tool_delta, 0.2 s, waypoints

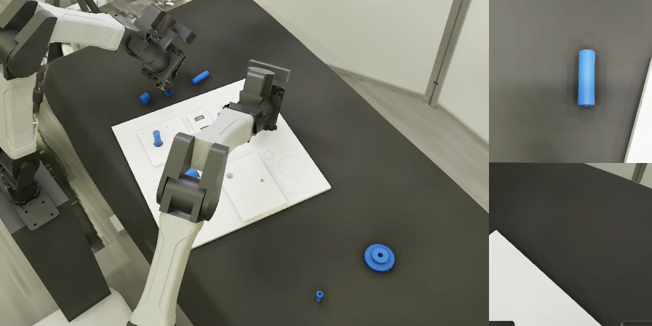R 58 1075 902, 29 61 74, 93 -1 -36, 17. L -189 1071 996, 37 86 36, 70 0 -71, 7. Camera 1098, 0 81 58, 100 0 0

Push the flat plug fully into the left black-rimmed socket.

R503500498500500500521 L508499490501503500493
